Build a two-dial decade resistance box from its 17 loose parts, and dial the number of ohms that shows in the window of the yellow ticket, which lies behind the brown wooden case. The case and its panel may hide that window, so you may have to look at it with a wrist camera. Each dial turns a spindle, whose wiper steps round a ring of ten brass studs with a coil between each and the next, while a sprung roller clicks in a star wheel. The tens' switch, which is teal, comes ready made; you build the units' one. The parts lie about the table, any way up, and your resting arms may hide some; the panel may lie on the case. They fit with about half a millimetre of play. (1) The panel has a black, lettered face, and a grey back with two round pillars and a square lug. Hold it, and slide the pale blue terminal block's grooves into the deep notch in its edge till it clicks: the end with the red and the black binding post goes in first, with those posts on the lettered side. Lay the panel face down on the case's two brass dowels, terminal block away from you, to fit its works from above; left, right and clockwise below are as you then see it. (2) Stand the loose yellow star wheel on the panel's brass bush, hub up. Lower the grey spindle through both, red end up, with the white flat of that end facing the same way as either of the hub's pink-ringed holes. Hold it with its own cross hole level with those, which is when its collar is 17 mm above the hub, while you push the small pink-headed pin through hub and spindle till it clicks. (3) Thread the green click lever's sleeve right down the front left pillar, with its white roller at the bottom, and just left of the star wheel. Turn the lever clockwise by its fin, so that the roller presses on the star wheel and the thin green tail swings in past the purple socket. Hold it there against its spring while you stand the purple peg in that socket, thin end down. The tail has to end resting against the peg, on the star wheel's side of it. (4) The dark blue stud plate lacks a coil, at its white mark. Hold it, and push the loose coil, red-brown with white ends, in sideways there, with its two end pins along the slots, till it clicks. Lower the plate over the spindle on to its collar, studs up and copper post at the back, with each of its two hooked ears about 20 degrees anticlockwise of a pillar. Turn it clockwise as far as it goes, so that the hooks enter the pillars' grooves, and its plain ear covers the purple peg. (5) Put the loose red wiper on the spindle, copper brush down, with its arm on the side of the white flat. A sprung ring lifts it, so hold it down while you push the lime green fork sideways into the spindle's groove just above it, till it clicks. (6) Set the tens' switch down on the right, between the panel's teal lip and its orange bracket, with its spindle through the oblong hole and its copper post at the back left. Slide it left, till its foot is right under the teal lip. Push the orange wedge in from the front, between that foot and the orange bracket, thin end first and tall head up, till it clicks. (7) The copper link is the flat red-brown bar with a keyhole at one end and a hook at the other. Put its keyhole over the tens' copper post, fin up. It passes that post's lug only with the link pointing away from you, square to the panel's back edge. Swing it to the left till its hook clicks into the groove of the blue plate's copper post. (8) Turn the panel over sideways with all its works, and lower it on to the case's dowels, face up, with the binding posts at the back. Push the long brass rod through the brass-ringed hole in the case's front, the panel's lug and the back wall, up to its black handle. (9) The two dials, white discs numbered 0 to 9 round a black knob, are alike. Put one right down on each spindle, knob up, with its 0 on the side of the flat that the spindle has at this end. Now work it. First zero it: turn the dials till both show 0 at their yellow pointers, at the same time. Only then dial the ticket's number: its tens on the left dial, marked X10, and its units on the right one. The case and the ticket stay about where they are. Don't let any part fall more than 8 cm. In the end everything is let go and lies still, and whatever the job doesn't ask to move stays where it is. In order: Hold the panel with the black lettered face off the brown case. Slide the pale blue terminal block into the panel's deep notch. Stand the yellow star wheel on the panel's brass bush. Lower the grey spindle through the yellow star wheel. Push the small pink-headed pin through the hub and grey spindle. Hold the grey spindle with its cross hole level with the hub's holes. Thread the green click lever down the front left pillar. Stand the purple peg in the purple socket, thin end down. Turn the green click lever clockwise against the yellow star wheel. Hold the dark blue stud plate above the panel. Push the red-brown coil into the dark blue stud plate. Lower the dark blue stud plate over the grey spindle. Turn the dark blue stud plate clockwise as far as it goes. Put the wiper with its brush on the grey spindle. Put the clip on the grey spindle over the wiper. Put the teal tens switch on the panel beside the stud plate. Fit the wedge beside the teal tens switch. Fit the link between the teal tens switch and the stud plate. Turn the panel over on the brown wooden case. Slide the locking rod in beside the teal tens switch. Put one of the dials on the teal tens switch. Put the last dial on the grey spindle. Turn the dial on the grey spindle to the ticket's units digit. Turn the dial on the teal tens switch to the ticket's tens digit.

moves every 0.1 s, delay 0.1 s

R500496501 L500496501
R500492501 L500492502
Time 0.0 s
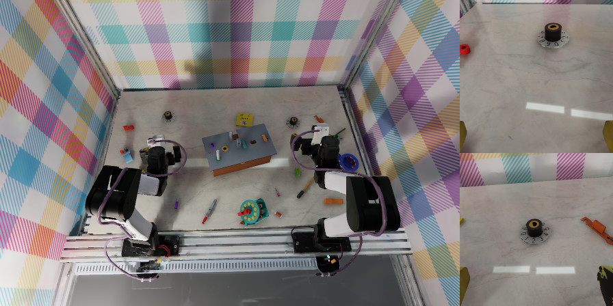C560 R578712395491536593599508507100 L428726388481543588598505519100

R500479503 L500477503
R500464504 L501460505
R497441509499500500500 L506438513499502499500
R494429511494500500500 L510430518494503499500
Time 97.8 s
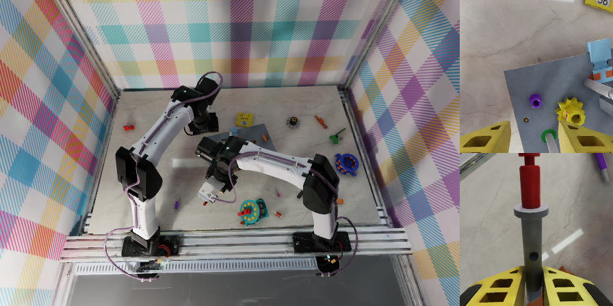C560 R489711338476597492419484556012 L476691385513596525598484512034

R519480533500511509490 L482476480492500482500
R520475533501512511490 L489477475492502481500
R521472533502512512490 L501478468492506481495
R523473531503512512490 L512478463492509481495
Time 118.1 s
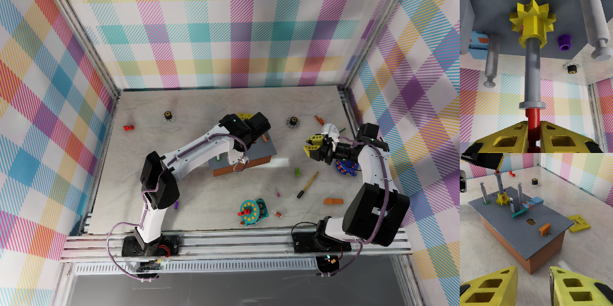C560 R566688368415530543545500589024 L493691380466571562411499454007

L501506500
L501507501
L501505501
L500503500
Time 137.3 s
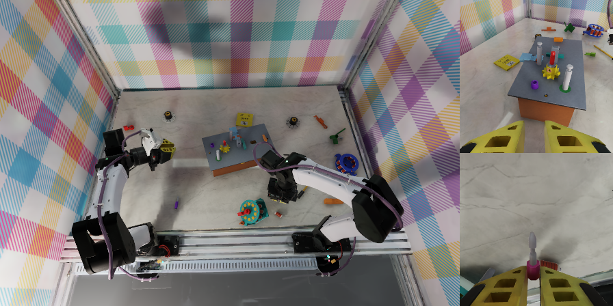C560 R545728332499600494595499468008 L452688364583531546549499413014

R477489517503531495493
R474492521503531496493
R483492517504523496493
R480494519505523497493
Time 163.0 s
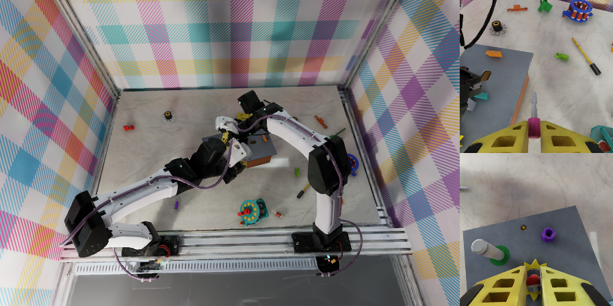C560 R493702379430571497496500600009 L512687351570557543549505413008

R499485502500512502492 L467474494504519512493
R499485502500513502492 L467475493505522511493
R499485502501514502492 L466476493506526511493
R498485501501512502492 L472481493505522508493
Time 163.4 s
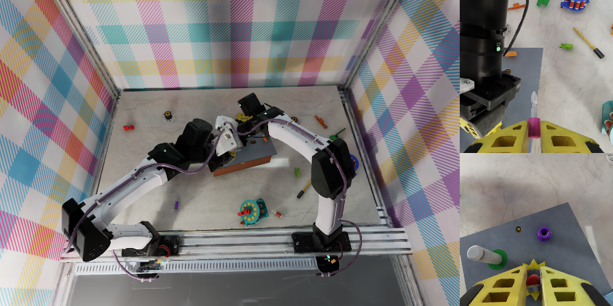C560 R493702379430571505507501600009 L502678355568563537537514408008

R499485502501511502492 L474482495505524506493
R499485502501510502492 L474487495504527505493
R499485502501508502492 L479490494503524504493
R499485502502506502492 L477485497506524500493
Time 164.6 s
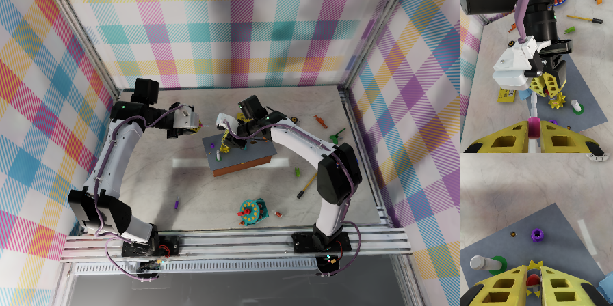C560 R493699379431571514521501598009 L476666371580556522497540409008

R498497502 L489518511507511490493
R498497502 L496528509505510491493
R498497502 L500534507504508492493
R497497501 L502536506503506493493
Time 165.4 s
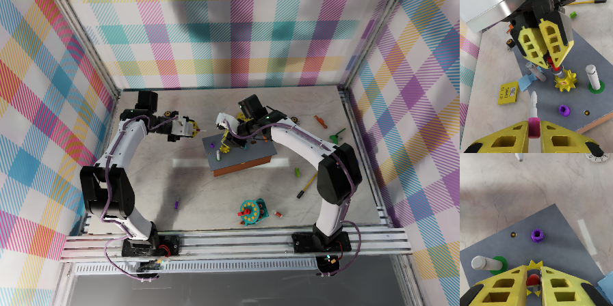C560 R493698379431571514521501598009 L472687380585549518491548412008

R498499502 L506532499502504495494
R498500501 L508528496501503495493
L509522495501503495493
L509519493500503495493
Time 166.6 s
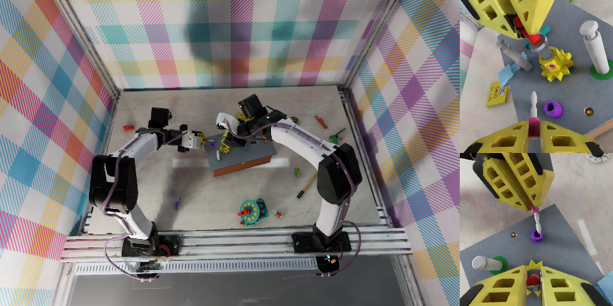C560 R493698379431571514521501598009 L477705382587546520491553416008

L507509490494501498493
L504508491494501498493
L502506491495501499493
L501506491495501499493
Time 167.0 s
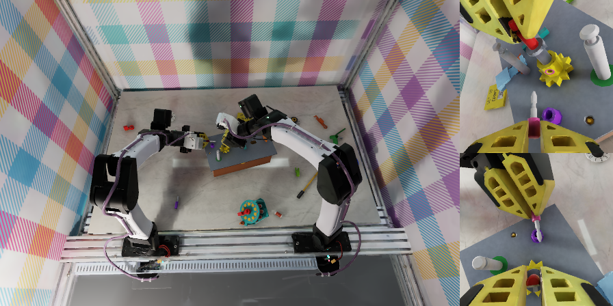C560 R493698379431571514521501598009 L479706382587545520491553416008

L501506490495501499493
L501506490495501499493
L501505491495501499493
L501502493496501499493
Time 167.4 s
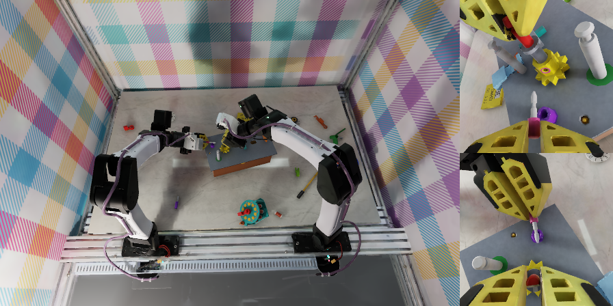C560 R493698379431571514521501598009 L479707380587546519491552415008

L501500495497501499493
L501500495497501499493
L501500495497501499493
L501499496
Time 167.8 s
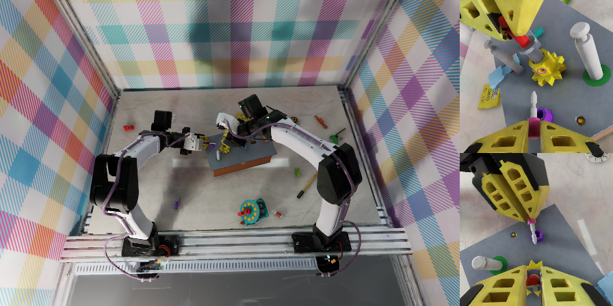C560 R493698379431571514521501598009 L479707380587546518491551414008

L501499498
hold
hold
hold
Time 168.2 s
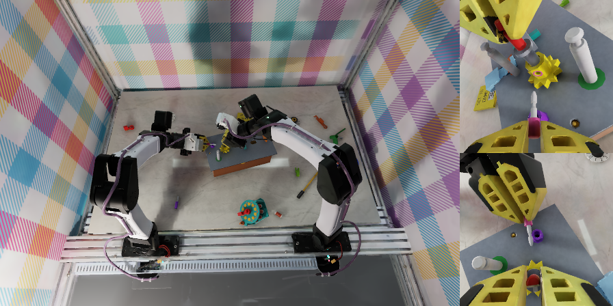C560 R493698379431571514521501598009 L479707379587546517491549413008

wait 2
L504502501501502499493
L508504501501503499494
L510505501501504498494
L510504503502504498493
L506500505504502499494
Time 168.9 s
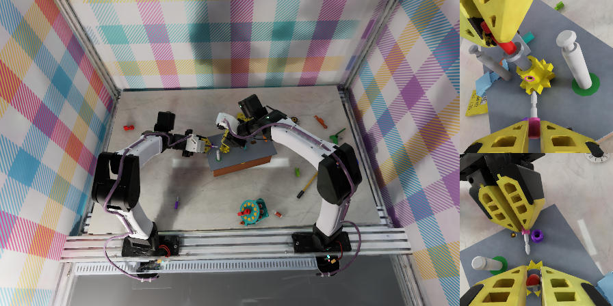C560 R493698379431571514521501598009 L482710377588545512488546412008

L504496507505501499494
L503494508506501499493
L505494507505500499494
L508494507505500499494
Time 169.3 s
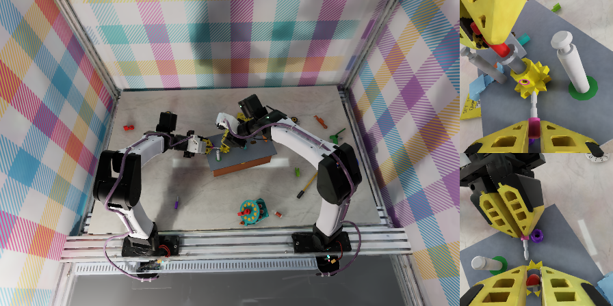C560 R493698379431571514521501598009 L483710377589545511488546412008

L509495507505500499493
L506496507505500500494
L502497508505499500494
L500497508504499500494
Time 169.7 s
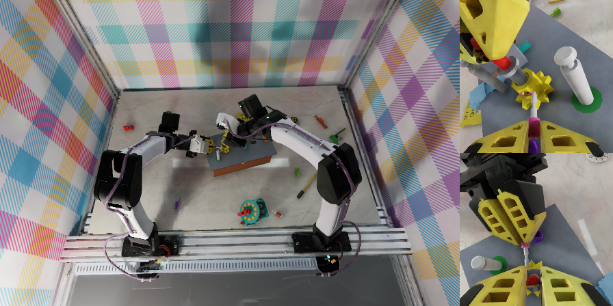C560 R493698379431571514521501598009 L485710377589544510487546412008

L499498508504499500493
L499498507504499500493
L499498507504499500493
L499498507504499500493
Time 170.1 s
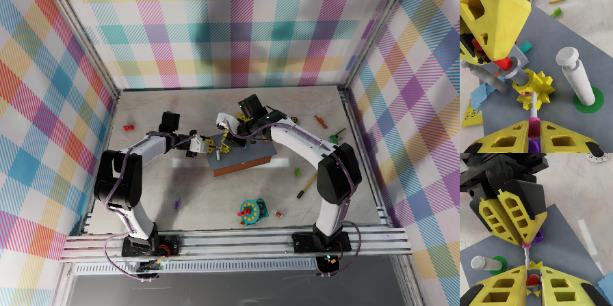C560 R493698379431571514521501598009 L485710377589544511487547413008

L499498506503499500493
L500499506503499500493
L500499505
L500499504
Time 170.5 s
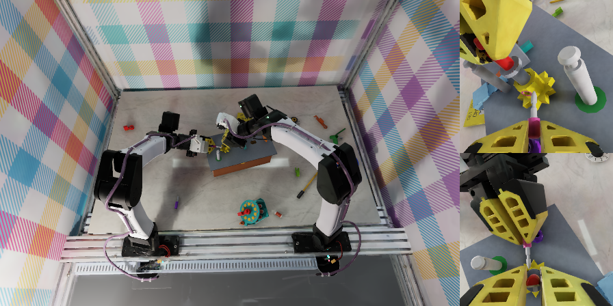C560 R493698379431571514521501598009 L485709378589544511488548413008

L500499502
hold
L499501498
L499501498
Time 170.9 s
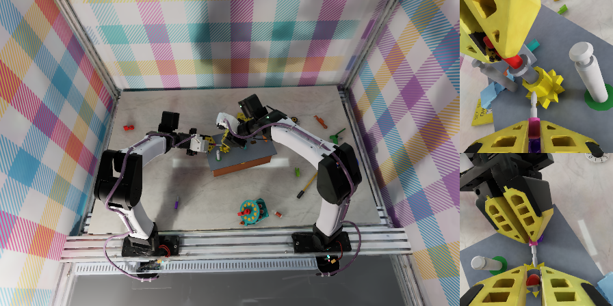C560 R493698379431571514521501598009 L485709380589543513488551415008

L499501498
L499501498
L499501498
L500501498
L500501498
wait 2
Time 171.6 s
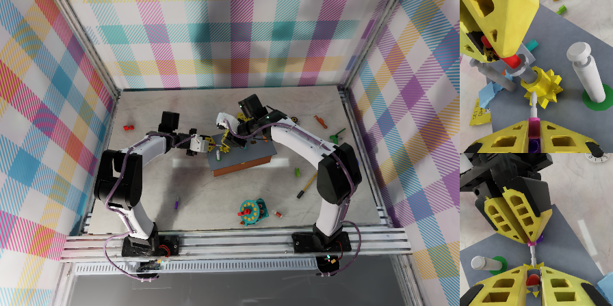C560 R493698379431571514521501598009 L485709379589543513488550414008

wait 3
L501499500
L503499500
L504499500
L505499500
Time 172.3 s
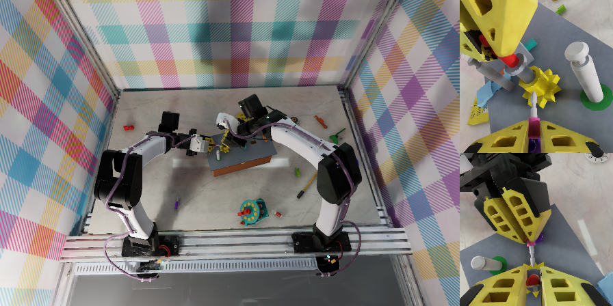C560 R493698379431571514521501598009 L485709379589544513488549414008

L506499500
L507498499
L507498499
L507497499503502499493
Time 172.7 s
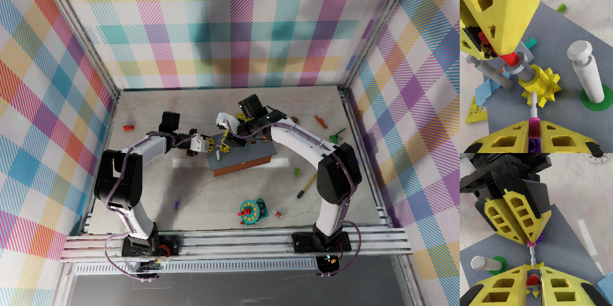C560 R493698379431571514521501598009 L485710379588545513489547413008

L507497499503502499493
L507497499503502499493
L507497499503502499493
L507497499503502499493
L506497498503502498493
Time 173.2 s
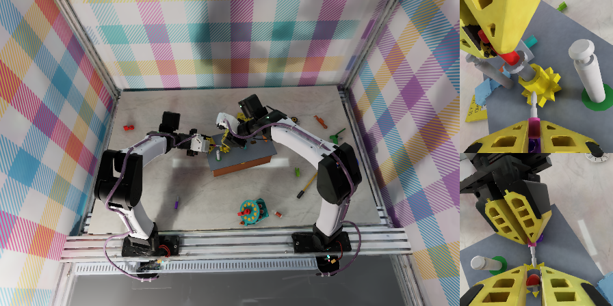C560 R493698379431571514521501598009 L485710379588545514489548413008

L506497498502502498493
L505497496501502498493
L503498494499502498493
L502499493498502498494
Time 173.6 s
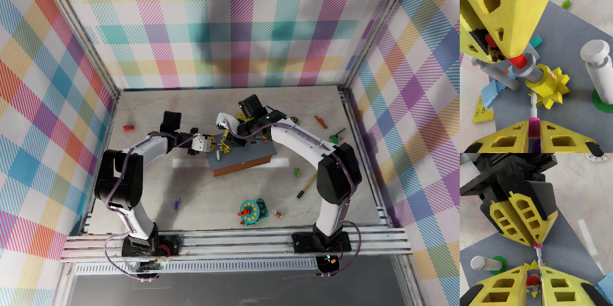C560 R493699379431571514521501598009 L486709381588545516489551415008

L501500493497502498494
L501500493497502498493
L501500493497502498493
L500500496498501499493
L498500500500500499494
hold
L499500499
L499500498
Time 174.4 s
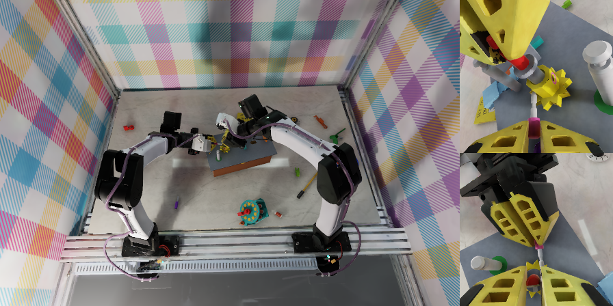C560 R493699379431571514521501598009 L486709381588544516489552415008

L498500497498501499494
L498500497
L498500496
L499499496
L498499495498501499494
L498499495497502498494
L498500494497502498494
L498500493497502498494
L500500493497502498494
L502500492497503498494
L502500492497502498494
L503500492497502498494
L503500492497502498494
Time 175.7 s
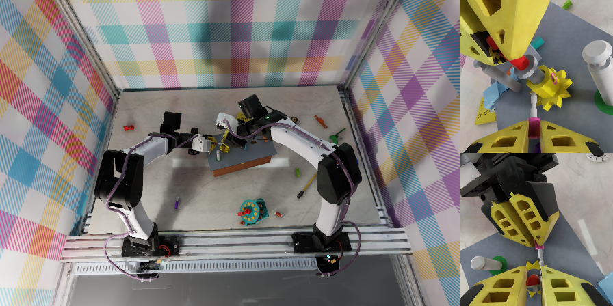C560 R493699379431571514521501598009 L486709381588544516489553416008

L502500492497503499494
L502499492497503499494
L502499492497503499494
L502499492497503499494
L502499492497503499494
L502499492497502499494
L502500492497502499494
L502500492497502499494
L502499492497502499494
L502500493497502499494
L502499492497502499494
L502499493497502499494
L501499496498501499494
L500499499500500500494
hold
L500499498499501500494
L500499497
L500499497
L500499496
L500499495498501499494
L500499495498502499494
L500499494497502499494
L500499493497502499494
L500499493497502499494
L500499492497502499494
L500499492496502499494
L500498491496502499494
L501498491496503499494
L502498491496503499494
L503498490496503499494
L503498490496503499494
L503499491496503499494
L503499491496503499494
L503498491497503498494
L503498491497503499494
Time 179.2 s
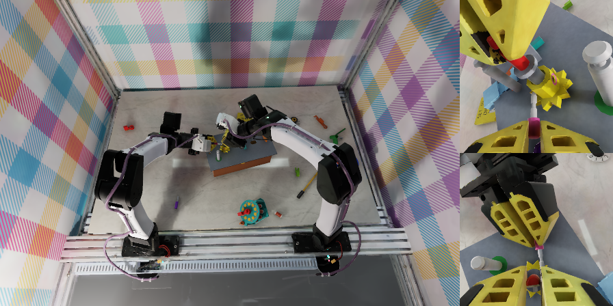C560 R493699379431571514521501598009 L486709381589544516490552415008

L503498491497503499494
L503499491496503499494
L503498491497503499494
L503498491497503498494
L503499491496503498494
L503498491497503499494
L503498491497503499494
L503498491497503499494
L503499491497503499494
L501499494497501498494
L499500498497500498494
L499500498497500498494
L498500497497500498494
L498500496497500498494
L497500496497500498494
L497500495498500498494
L497500495498500498494
L497500494
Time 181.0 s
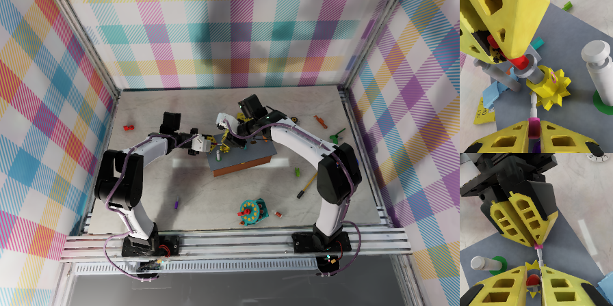C560 R493699379431571514521501598009 L486709381589543516490552415008

L498500494
L498499494
L499499495
L500499495
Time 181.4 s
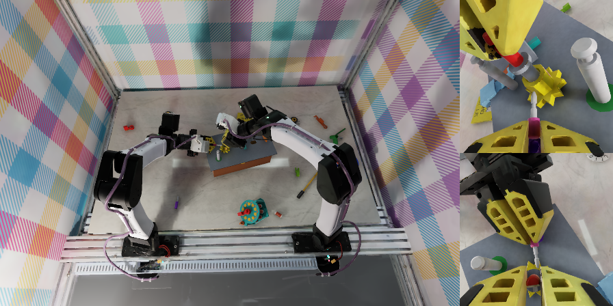C560 R493699379431571514521501598009 L485710379589542515491551414008

L500498496
L500498496
L501498496
L502497498
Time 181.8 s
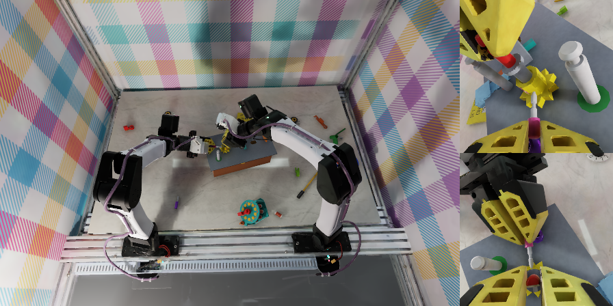C560 R493698379431571514521501598009 L486710377590541512490548413008

L498497507505496502494
L490497518507492504494
L489497519507492504494
L490497519507492505494
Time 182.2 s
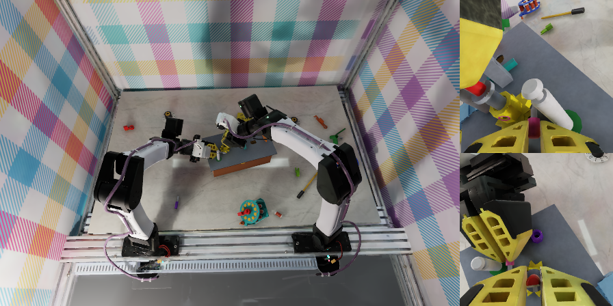C560 R493698379431571514521501598009 L489710372592539505486545412008

L490497519507492505493
L490497519507492505493
L490497519508492504493
L490497519508492504493
L490498518507492505494
L492500518506493504493
L493503517505493505493
L493504515504494504493
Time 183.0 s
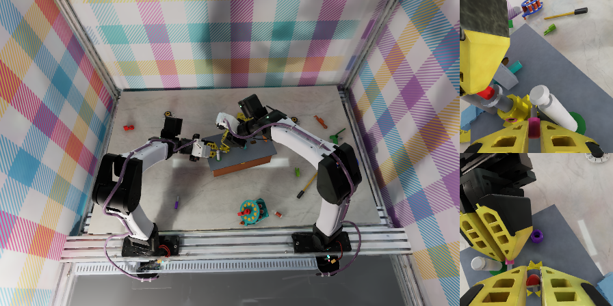C560 R493698379431571514521501598009 L488708373592539508487547413008

L495504511503495504493
L497503507502497502493
L499502503
hold
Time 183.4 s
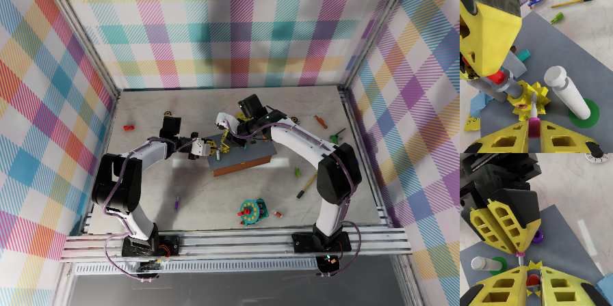C560 R493698379431571514521501598009 L487709375590541513490549414008

hold
hold
hold
hold
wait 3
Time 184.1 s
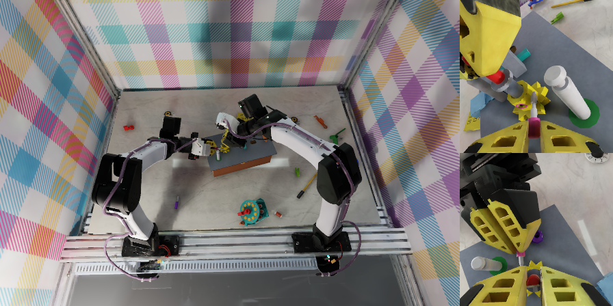C560 R493698379431571514521501598009 L487709375590541513490549414008

hold
L498500500
L496499499501498501493
L493500499
L491499500
L491497501
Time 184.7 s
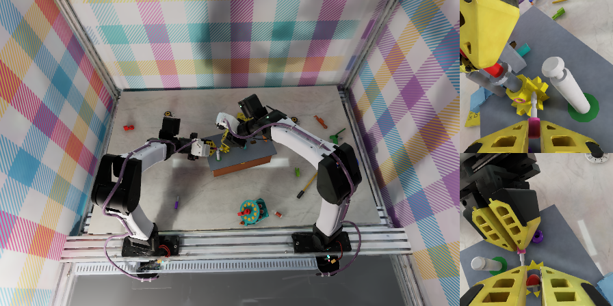C560 R493698379431571514521501598009 L486710376589542515491550414008

L491497500
L494496500499503499493
L496496500499504499493
L499496499498505499493
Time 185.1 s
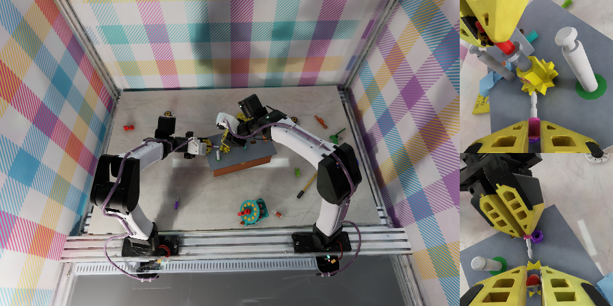C560 R493698379431571514521501598009 L482710379588543519494551414008

L501499499497505498493
L503502498496505498493
L506504496495505498493
L507503493495506498493
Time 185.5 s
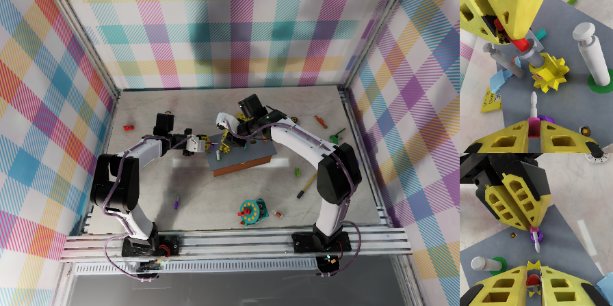C560 R493698379431571514521501598009 L481709381588543521494553416008

L508502492495506498493
L509502492495506498493
L509503492495505498493
L508503492495505498493
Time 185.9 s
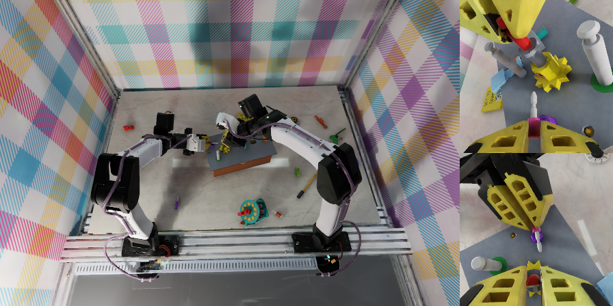C560 R493698379431571514521501598009 L481709381588543521494553416008

L507503492495505498493
L507503492495505498493
L507503492495505498493
L507503492495505498493
L506503492496505498493
L505501493497504498493
L503499495498503498493
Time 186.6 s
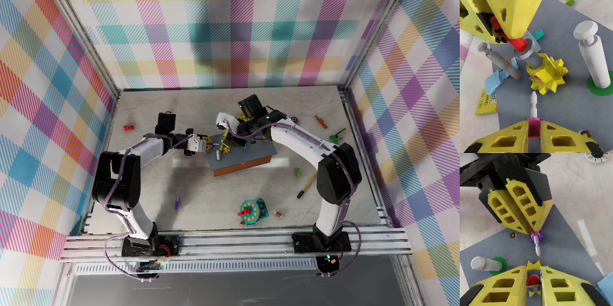C560 R493698379431571514521501598009 L482710380588543518492551414008

L502498497
hold
hold
hold
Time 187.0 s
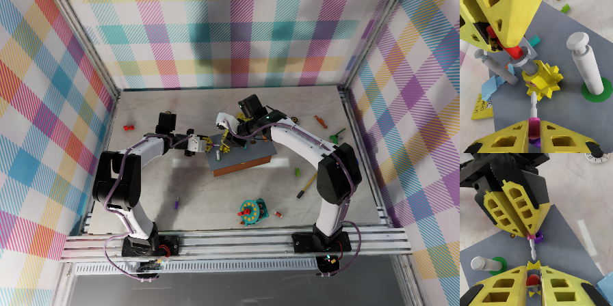C560 R493698379431571514521501598009 L483709379590542515491550414008

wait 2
L501501502
L503501503
L504501504
L504500504
L503499504
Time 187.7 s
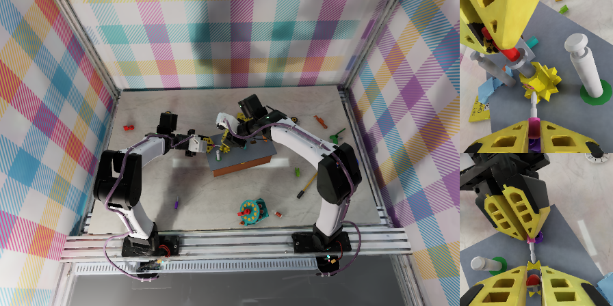C560 R493698379431571514521501598009 L484710379590542514490549413008

L503499505
L502499505
L501499506
L500499506
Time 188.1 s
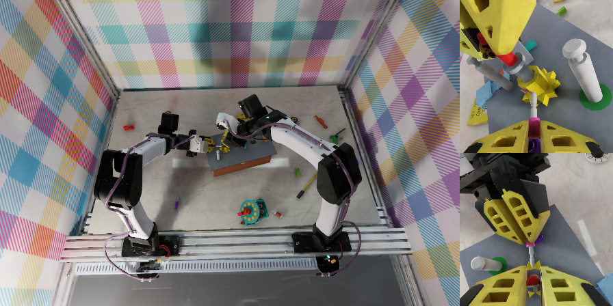C560 R493698379431571514521501598009 L485710379590542513489549414008

L500499506
L500499506
L500499505
L500500504
L499501503
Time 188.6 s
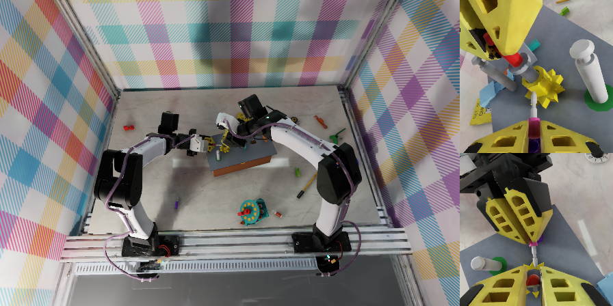C560 R493698379431571514521501598009 L485709380590541514491550414008

L499501502
hold
hold
hold
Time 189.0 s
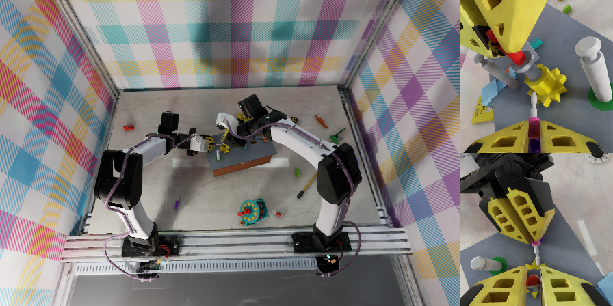C560 R493698379431571514521501598009 L485709380590542515491550414008

hold
L501500499
L502500498
L502500497
L501500496
L500500495
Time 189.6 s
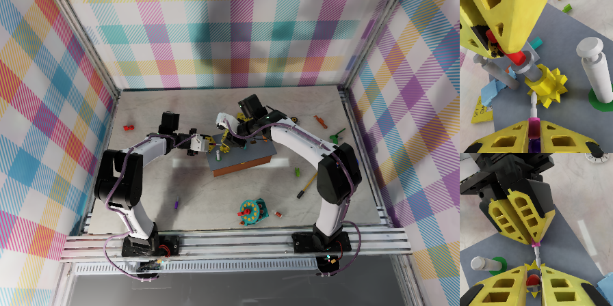C560 R493698379431571514521501598009 L485710380589542515491550414008

L499500493
L499500492
L499500491
L499500490
L500500489
L500499488
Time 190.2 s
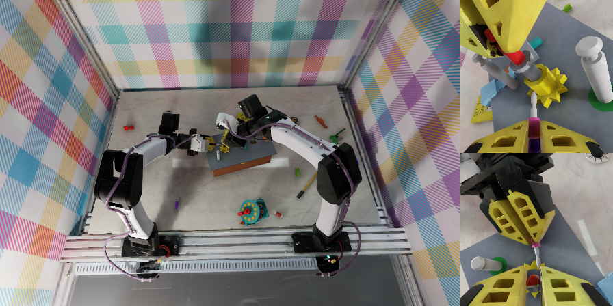C560 R493698379431571514521501598009 L485710380589542515491550414008

L501499487
L501499486
L502499486
L500499486
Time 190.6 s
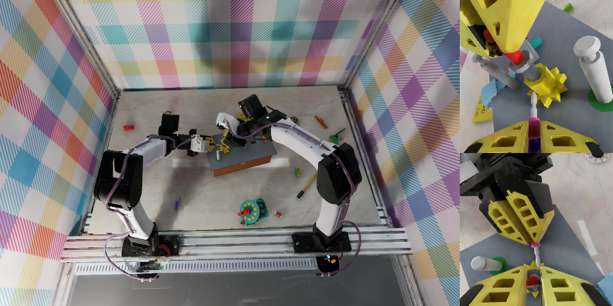C560 R493698379431571514521501598009 L485710380589542516492551414008

L498499486
L496499488
L494499490
L494499492
L496499494
L498498494
L499498494
L499498494
